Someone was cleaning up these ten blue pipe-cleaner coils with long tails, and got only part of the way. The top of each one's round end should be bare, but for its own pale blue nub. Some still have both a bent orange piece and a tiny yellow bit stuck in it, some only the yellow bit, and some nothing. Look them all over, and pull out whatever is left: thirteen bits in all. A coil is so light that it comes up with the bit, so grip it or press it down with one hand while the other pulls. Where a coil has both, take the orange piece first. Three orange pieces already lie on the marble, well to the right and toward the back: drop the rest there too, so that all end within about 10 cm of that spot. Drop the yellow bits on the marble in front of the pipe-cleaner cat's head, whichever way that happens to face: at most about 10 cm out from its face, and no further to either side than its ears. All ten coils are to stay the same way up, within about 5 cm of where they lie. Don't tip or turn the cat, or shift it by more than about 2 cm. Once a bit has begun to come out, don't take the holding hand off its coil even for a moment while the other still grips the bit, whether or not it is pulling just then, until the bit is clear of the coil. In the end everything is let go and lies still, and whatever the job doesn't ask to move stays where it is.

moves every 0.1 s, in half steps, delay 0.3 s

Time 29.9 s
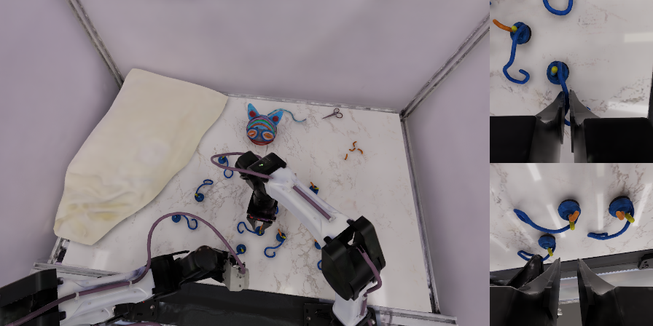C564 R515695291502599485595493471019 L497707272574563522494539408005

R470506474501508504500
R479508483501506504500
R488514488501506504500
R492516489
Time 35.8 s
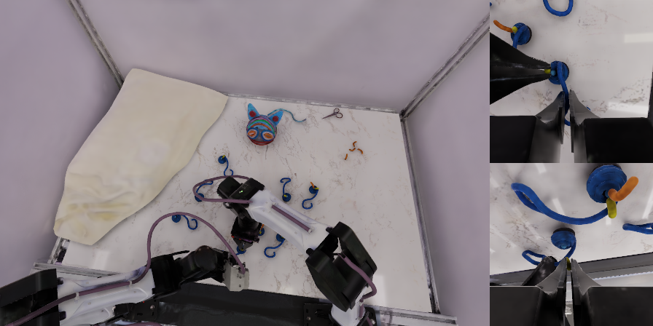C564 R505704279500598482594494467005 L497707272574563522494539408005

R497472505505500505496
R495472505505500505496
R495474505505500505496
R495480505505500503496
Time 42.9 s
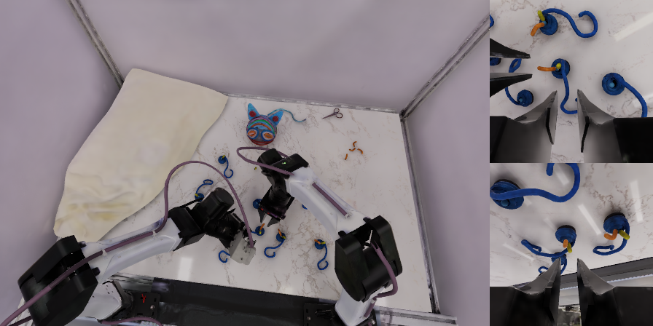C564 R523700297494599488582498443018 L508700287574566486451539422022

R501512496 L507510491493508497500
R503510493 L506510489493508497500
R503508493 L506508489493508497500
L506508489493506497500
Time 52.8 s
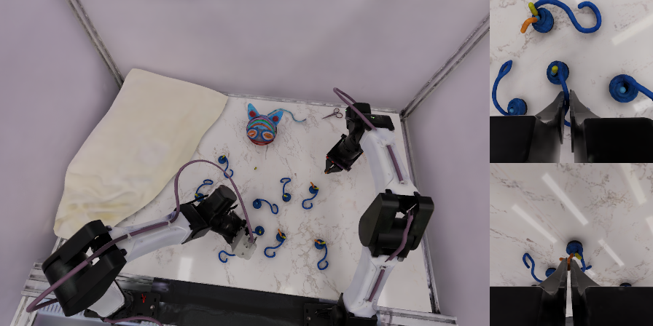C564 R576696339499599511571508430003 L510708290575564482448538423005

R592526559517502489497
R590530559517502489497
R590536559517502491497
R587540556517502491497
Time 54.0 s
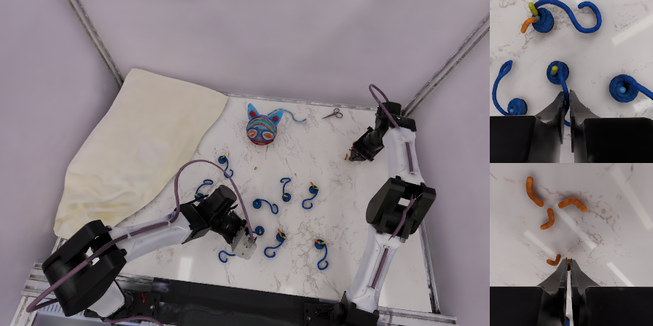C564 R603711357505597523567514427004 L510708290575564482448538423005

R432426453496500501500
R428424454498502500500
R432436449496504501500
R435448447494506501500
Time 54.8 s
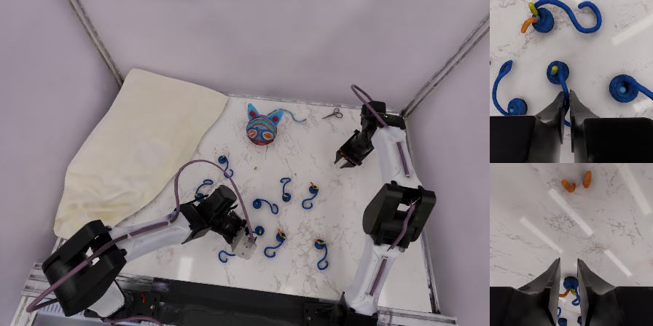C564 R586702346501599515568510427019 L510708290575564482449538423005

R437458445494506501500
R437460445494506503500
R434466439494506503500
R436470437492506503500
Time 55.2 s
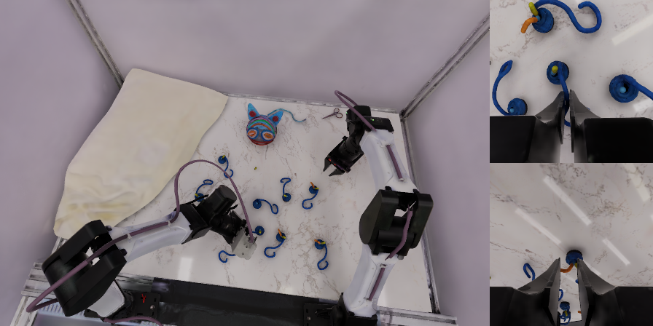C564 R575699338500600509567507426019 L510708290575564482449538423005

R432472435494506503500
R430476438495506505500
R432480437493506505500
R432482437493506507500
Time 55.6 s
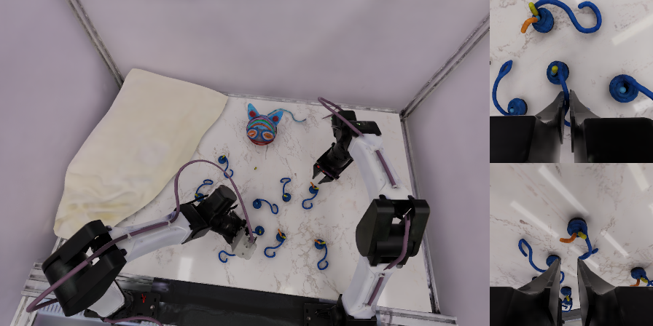C564 R564697330499600504567504426019 L510708290575564482449538423005

R432482437493508507500
R434484435493508507500
R432484435495508507500
R432486435495506507500
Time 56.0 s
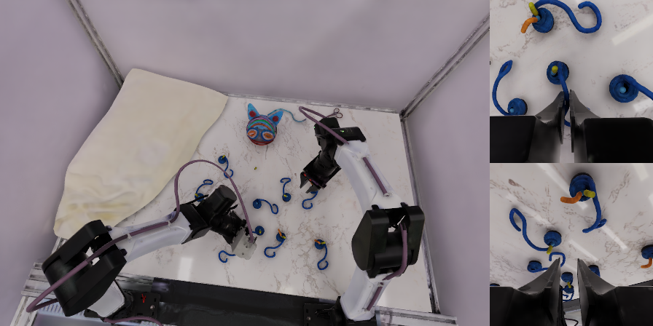C564 R553696321497600499567501426019 L510708290575564482449538423005

R434488435495506507500
R434490437495506507500
R432492435495508509500
R434494439495508509500
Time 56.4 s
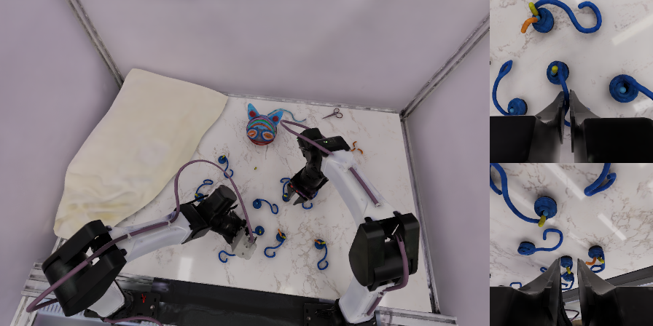C564 R543695311496600494567499425019 L510708290575564482449538423005

R437500443495508509500
R442506452497508509500
R451510459499508508500
R460508465499508506500
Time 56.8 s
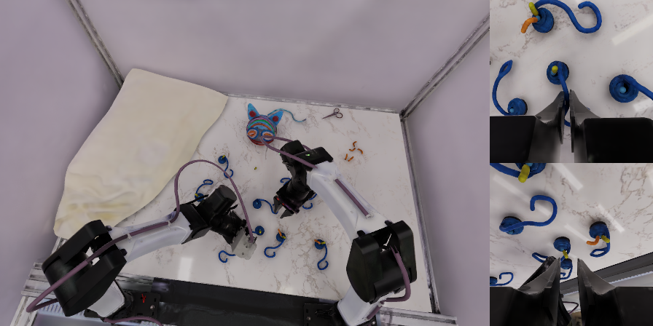C564 R532696301494599490567496425019 L510708290575564482449538423005

R468502476501508506500
R478504487503506506500
R486508490503506506500
R491510491503504506500
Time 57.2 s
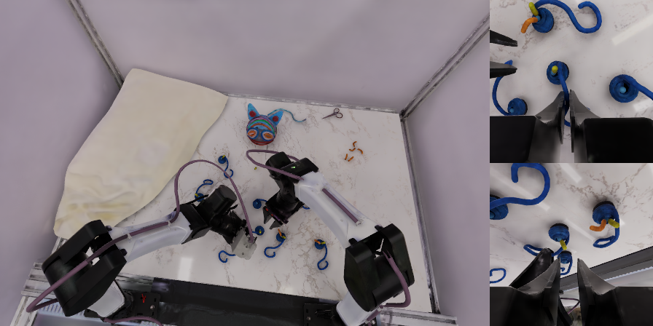C564 R525699294492599486566495425019 L510708290575564482449538423005

R493510493505504503500
R491508495505502503500
R491510495
R493508495
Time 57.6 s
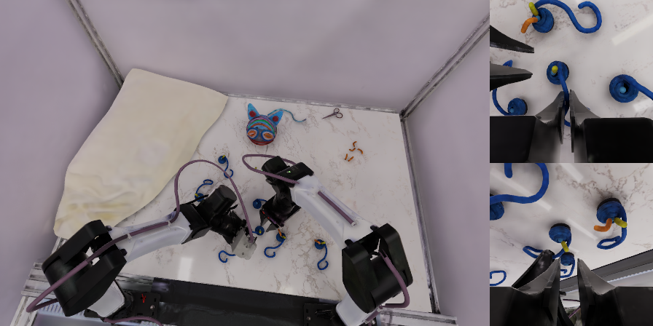C564 R523701293492599487564495424019 L510708290575564482449538423005

R495506495
R497502494
R499500494
R501500494
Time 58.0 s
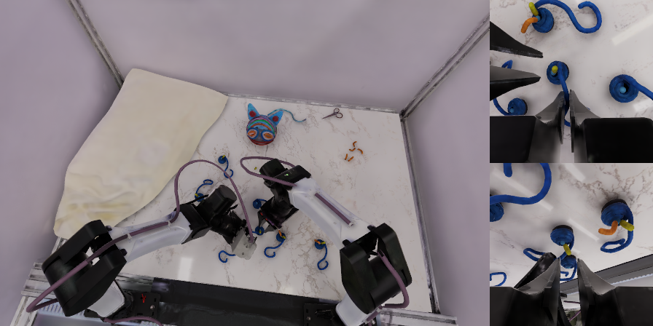C564 R521703293491599488564496423019 L510708290575564482449538423005

R501500494
R501498494
R500494498
R498492500
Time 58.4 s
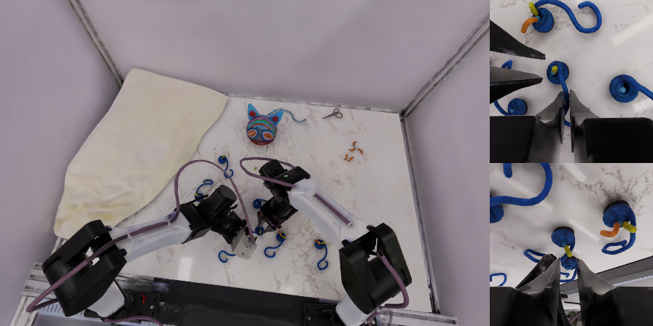C564 R521704293491599488564496423019 L510708290575564482449538423005

R498494502
hold
hold
hold
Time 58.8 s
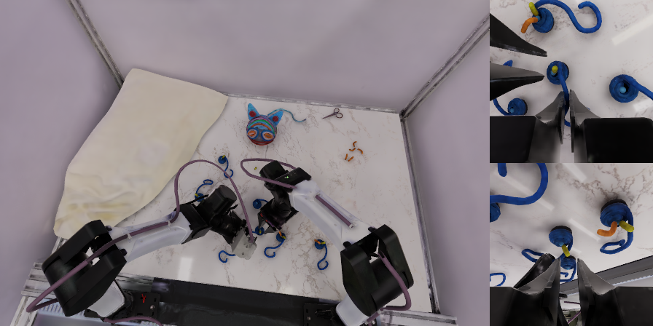C564 R521703292491599489564497423019 L510708290575564482449538423005

R496508501
R494516499
R492520499
R493524497
R498528498
R500530498
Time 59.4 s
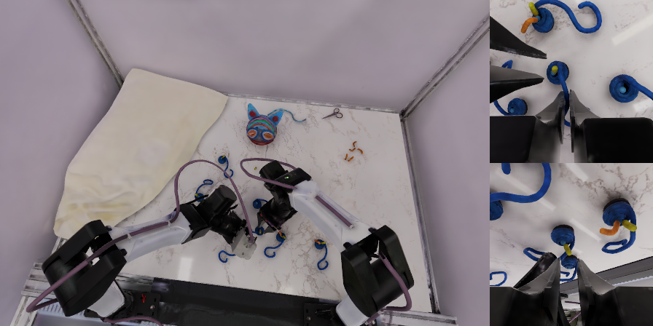C564 R521703292490599489564498423019 L510708290575564482449538423005

R500528498
R500526498
R500526498
R501526496493500497500
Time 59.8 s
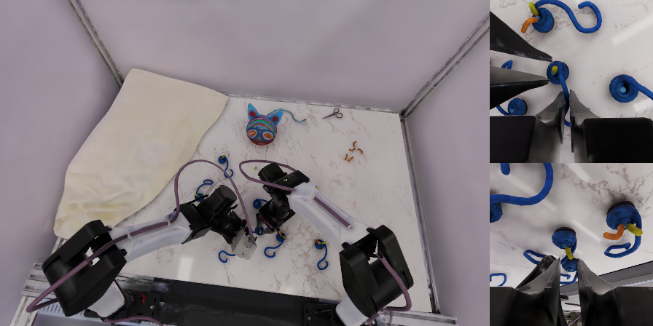C564 R520705292489599490564499423019 L510708290575564482449538423005

R503524493493500497500
R503524493493500497500
R503522493493500497500
R503520495493500497500
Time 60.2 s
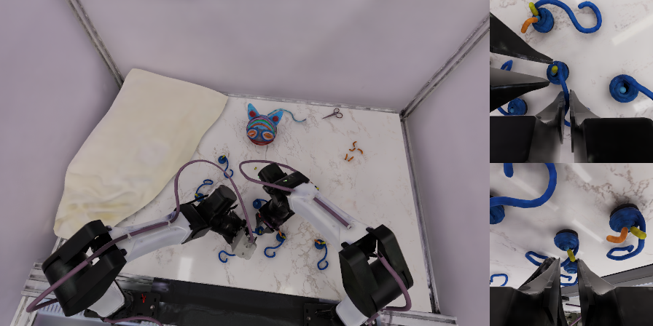C564 R520706293489599491564501423019 L510708290575564482449538423005

R503518495495500497500
R504512497
R502504498
hold
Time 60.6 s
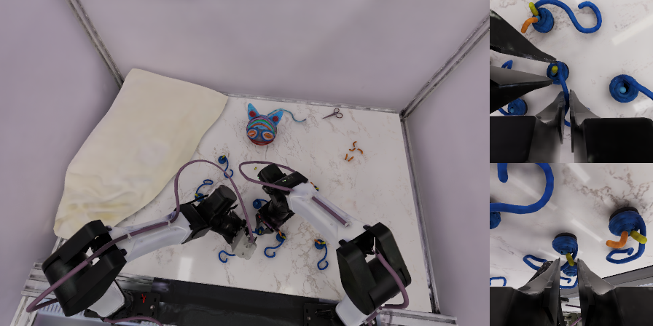C564 R520707292489599490564499423019 L510708290575564482449538423005

hold
R500500500500500500480
R500500500500500500480
R500500500500500500488
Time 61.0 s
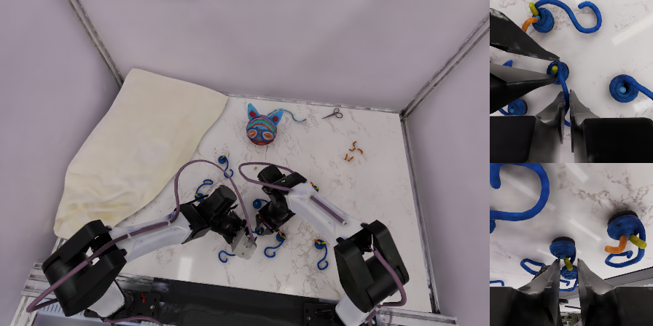C564 R520709292490599489564498423019 L510708290575564482449538423005

R500500500500500500495
R500500500500500500495
R500500500500500500495
R500492500
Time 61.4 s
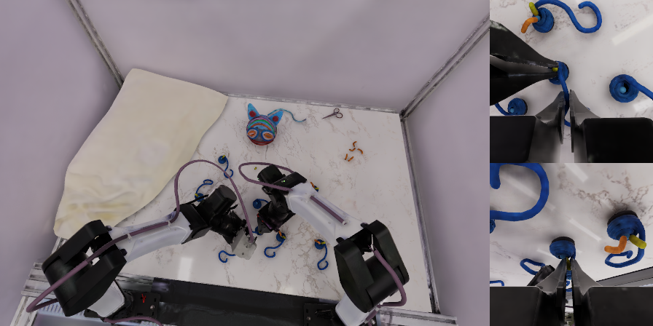C564 R520709292490599489564498423005 L510708290575564482449538423005

R500482500
R500470500
R498460502
R500446502
R501436504
R501444504
R501452504
R500462502
R499466504
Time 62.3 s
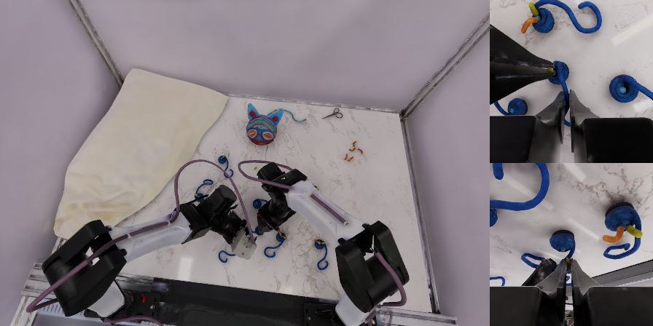C564 R520705292491599487564496423005 L510708290575564482449538423005

R497468507507500503495
R497468509507500505495
R497470509507500505495
R499480504
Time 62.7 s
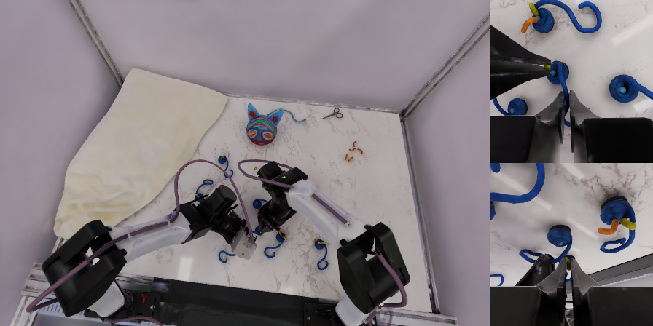C564 R520704291491599486564495423005 L510708290575564482449538423005

R500494502
hold
R502506500
R502506500
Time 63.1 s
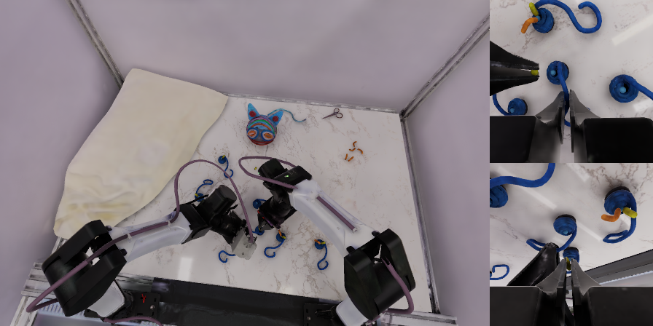C564 R520700292489599490564499423005 L510708290575564482449538423005

R500506500
R500506500
R500506500
R500506500
R500506500
R500504500
R500506500
R503496506502500500495 L500498498500500500527
R506488511 L500498498500500500527
R507482521508502501495 L500498498500500500523
R509474531512502500495
R509474545516504502495 L497488496
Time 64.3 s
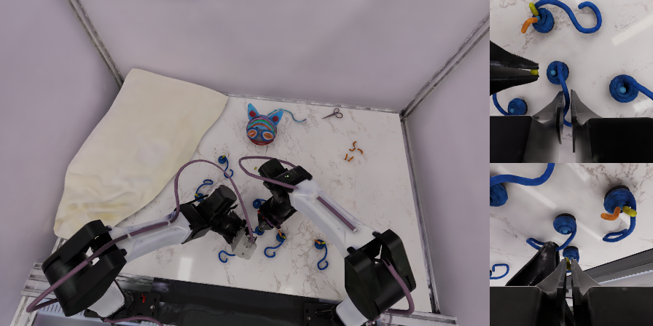C564 R520699292489599490564499423005 L510708290575564482449538423018

R508470555522504501495 L495480495
R508474570528504500495 L492464489
R508478580532504499495 L490450487
R504480594538506500495 L490438485
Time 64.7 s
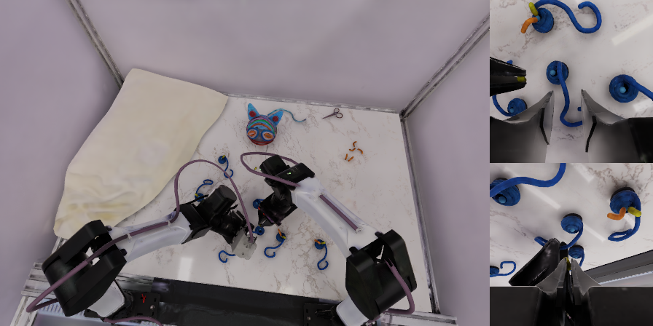C564 R520697296488599493563502422005 L510708290575564482449538423030

R502482607542506500495 L488430486
R501488615544506497495 L497436492
R500492619544506497495 L506438501498500502500
R498498624544506496495 L516456510498500502489
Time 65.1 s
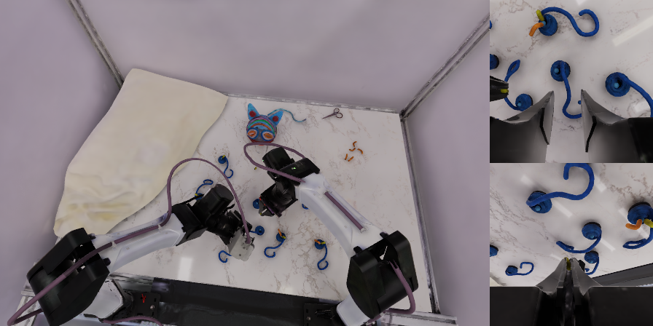C564 R520695304487599505561512421005 L508701288575563482449538423030

R496500626546508495495 L516474514497500505489
R494498624546508495495 L516486516495500505492
R495502626548508495495 L519498519493500507500
R493502628550508495495 L522506523493502507500
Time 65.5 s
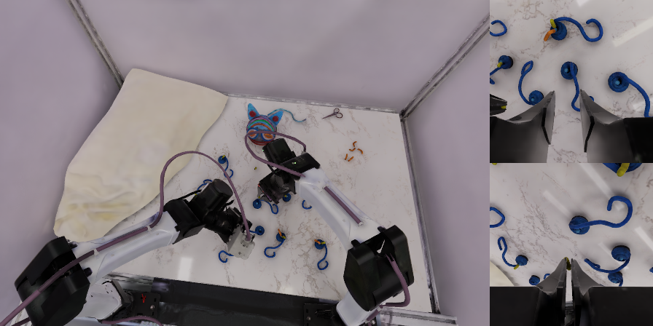C564 R519695318487597521559524423005 L509693289576563482450539423024

R495504628548510495495 L521510521493502507500
R495508628550510495495 L521504521493502505500
R493508630550510495495 L522498525493502505500
R495508626550510495495 L522496527493502505500
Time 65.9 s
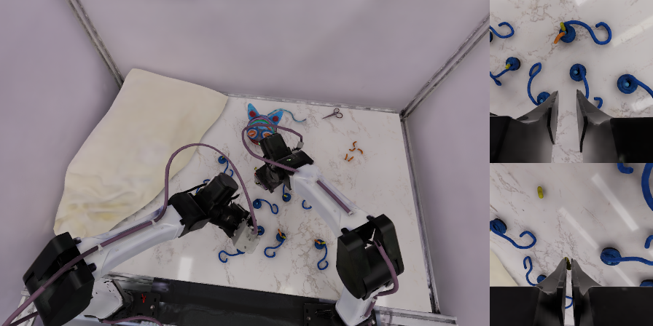C564 R518699331490593536558535426005 L511691291574564481449536422020

R494512612544510496495 L522496527492502503500
R495512600542510496495 L522500525492504503500
R498506579534508497495 L524502523490504503500
R499504561528506498495 L526500526490504503500
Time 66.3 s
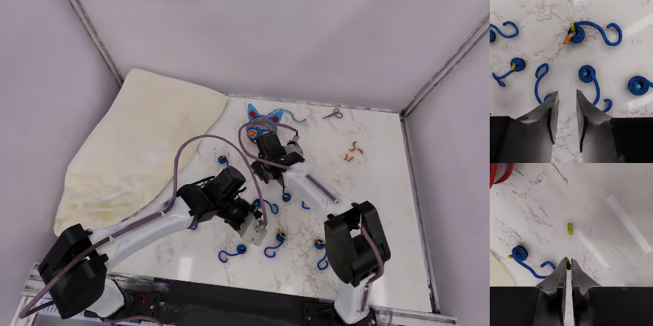C564 R516705344493587549557544430005 L515690295573566480448534421020

R519476530510498502517 L535500529490504503500
R539452504497492507517 L541502530491504505500
R547444493489488508515 L538504527490504503500
R556432482483486509500 L538510523491504505500
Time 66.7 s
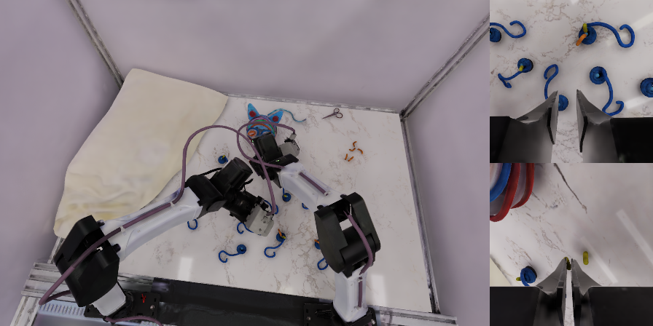C564 R515709351495582557556550434005 L518689299572566479448531420020

R549416475484482513500 L537512519489504506500
R545414465482480515500 L545512520489504506500
R550422454478478515500 L547514519488504504500
R557432445474478514500 L549518517487502506500
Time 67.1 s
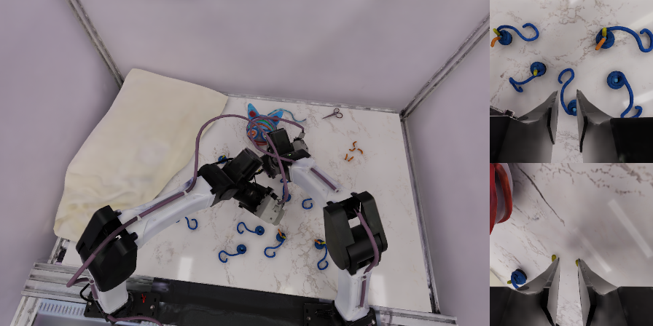C564 R523709349491587548556544430020 L524689304571567478448528420020

R561440436470476515500 L551520517487502506500
R552444442473478512500 L546520511487502506500
R548450440475476512500 L543524506487502506500
R544456441477476511500 L540526500487502506500
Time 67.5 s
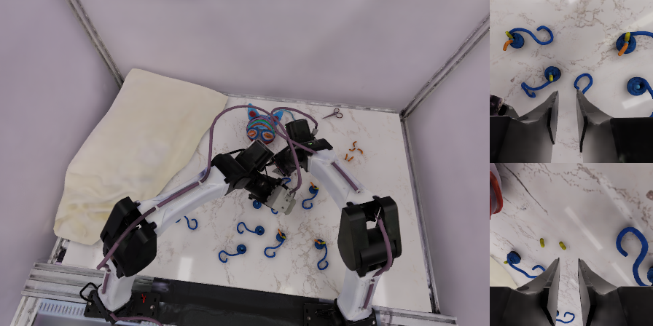C564 R532702343482592534558538428020 L531689310570568477448526419020

R529466451483480509500 L532522495488502504500
R526484458483482509500 L528528498490502503500
R519498465485484506500 L524534496490504503500
R518508469485484506500 L529532502492504501500
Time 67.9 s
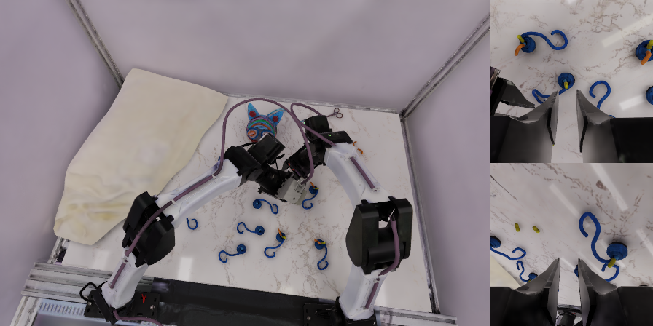C564 R540699336476595518563530428020 L538691315569568476448524418020

R515510480489488506500 L522530499492504501500
R506516489492492503500 L511532492492504503500
R498514498 L507528491492504501500
R493514505 L505526495494504499500
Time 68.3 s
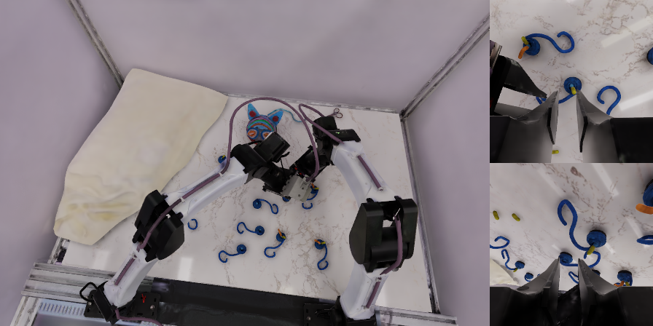C564 R544699330472596508567525430020 L541694317569568476449522417020

R491516505 L505530495494504499500
R491520507 L504536497494504499500
R489520510 L502542500494504499500
R487522508 L502544500496504501500
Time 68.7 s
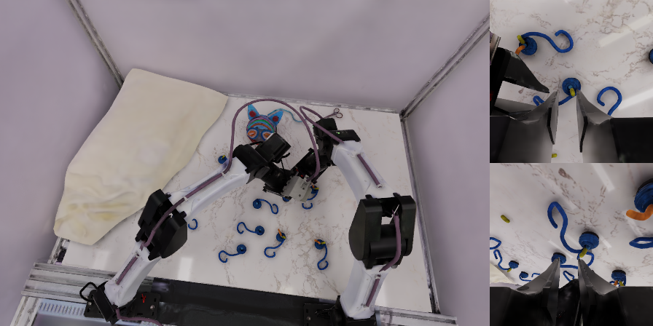C564 R544701329472596505568523430020 L541696317568569475448520417020

R488518504 L504538497496504499500
R488514502 L504530499
R490512499 L506526499
R492512499 L506520501
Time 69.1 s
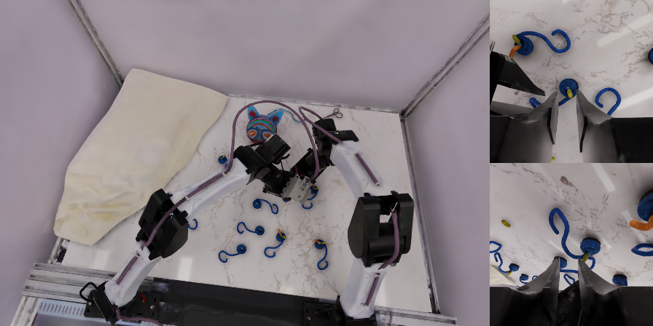C564 R544702330472596505568524430020 L540698316568569474448519417020

R491512497 L506518501
R491512497 L504518499
R493510497 L504518499
R494506499 L502516500
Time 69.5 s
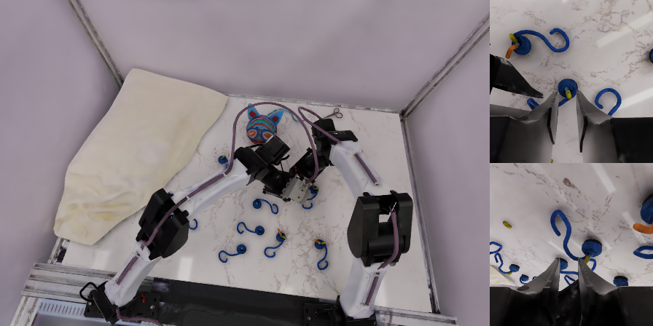C564 R544703330472596506568524431020 L540699316568569474448519417020

L500508502
hold
L500496502
hold
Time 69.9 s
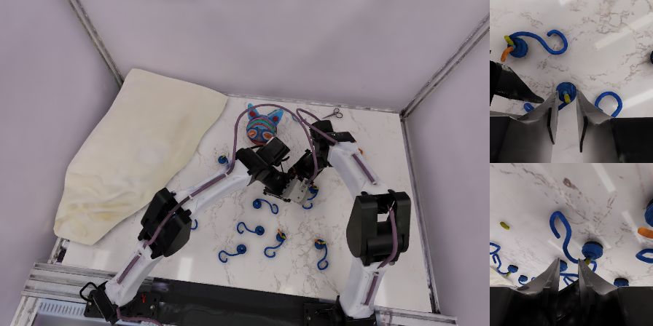C564 R543704330471596505568524431020 L541702316568568472447518417020

hold
hold
hold
hold
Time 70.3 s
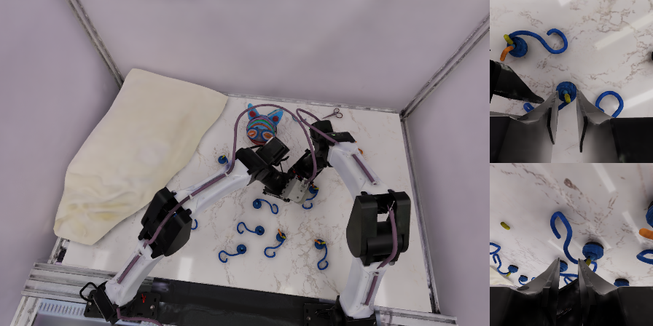C564 R543704330471596505568525431020 L541702316568568471447518417020

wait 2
R498508502
R495514505
R493518505
R493522507
R495522507
R497522509
R497518509
R497516509
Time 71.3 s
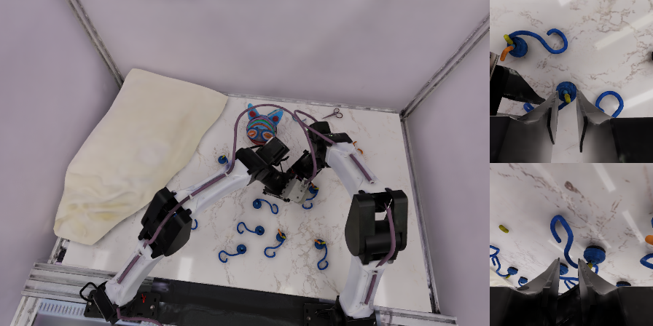C564 R542706330471596505568524431020 L541702316568568471447518417020

R497514507
R499510506
R501508504
R501506504
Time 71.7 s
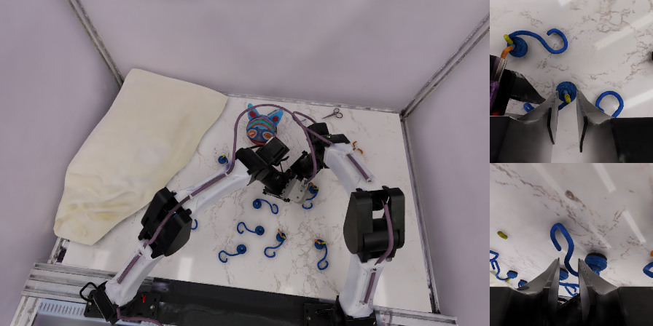C564 R541709331471596505568524431020 L541702316568568471447518417020

R501504504
R501504504
R502504502
R500504502
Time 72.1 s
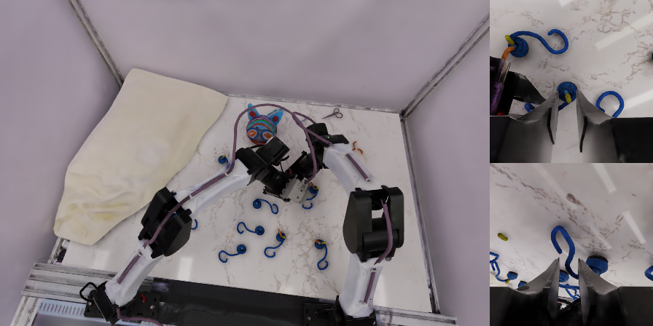C564 R541709331471595505568525431020 L541702317568568472447519417020

hold
hold
hold
hold
hold
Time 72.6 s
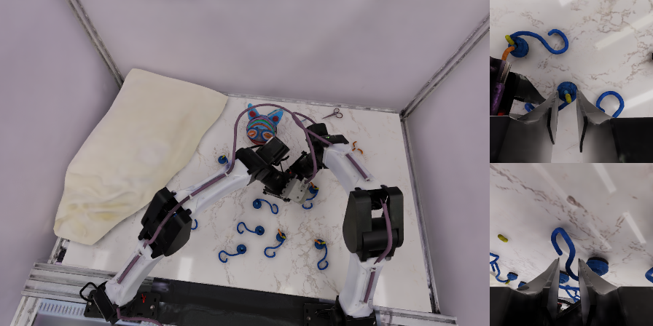C564 R541710331471595505568525431020 L541702317568568472447519417020

R502500500500500500479
R502500500502500500479
R502500500500500500487
R502500500500500500494
R502498500500500500495
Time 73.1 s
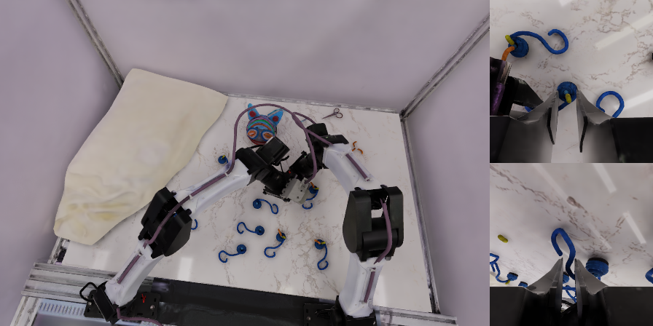C564 R541710331471595505568525431009 L541702317568568472447519417020

R502498500500500500495
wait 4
L496508503
L497514505
L497518505
L497524505
L497528505
L497534505
L497534505
L497534505
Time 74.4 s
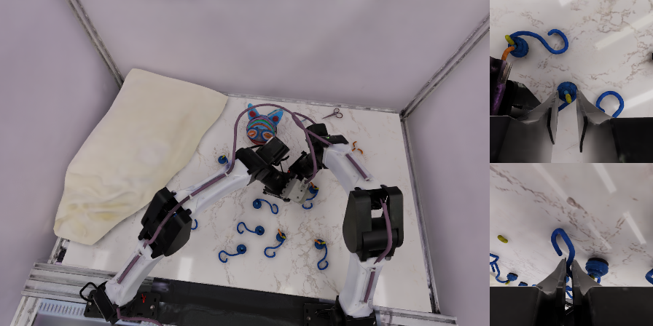C564 R541710331471595505568525431006 L541702317568568472447519417020

L497530505
L497530505
L494528503
L494528503
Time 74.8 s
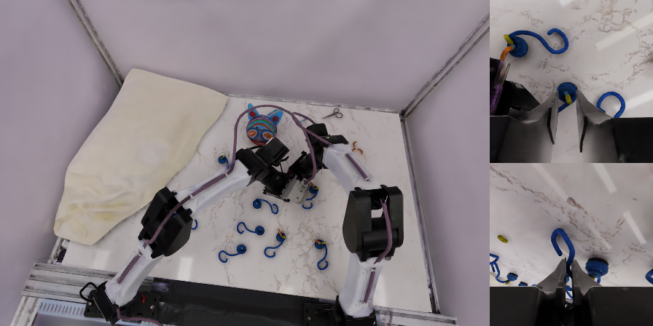C564 R541710331471595505568525431006 L541703317568567472447519417020

L494526503
L499518504
L501510504
hold
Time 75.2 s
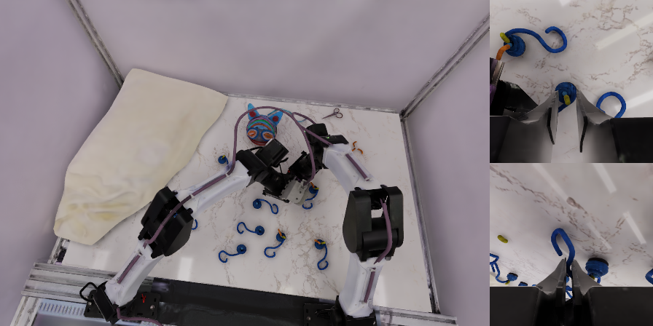C564 R541710331471595505568525431006 L541705317568568472447519417020

hold
L502496498
L500496498
hold
